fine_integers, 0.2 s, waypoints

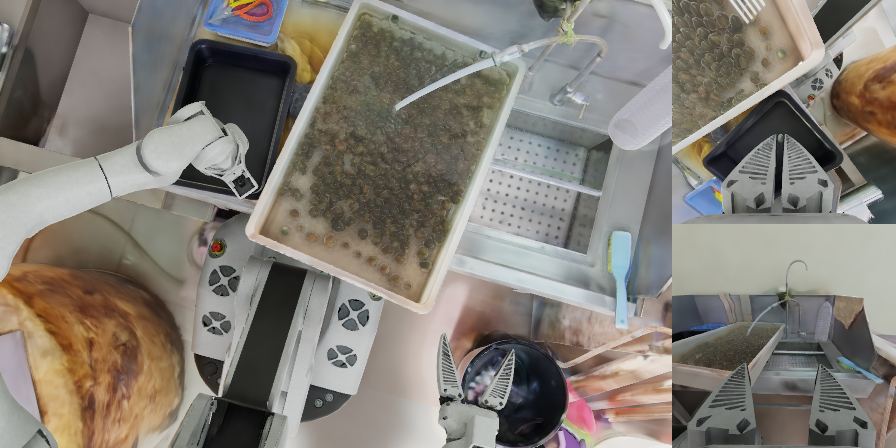R 335 -410 254, 92 3 -38, 2 -100 -2, 119. L 572 145 199, 10 7 -99, -77 64 -3, 11. Camera 374 -127 1400, 10 3 -99, 25 -97 0
33482,-41010,25392,-25886,-70,-17269,11916,57212,14476,19870,-12842,27362,269,1094

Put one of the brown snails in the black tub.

33488,-41005,25395,-25886,-70,-17275,11893,59433,18137,17729,-9432,28191,-72,872
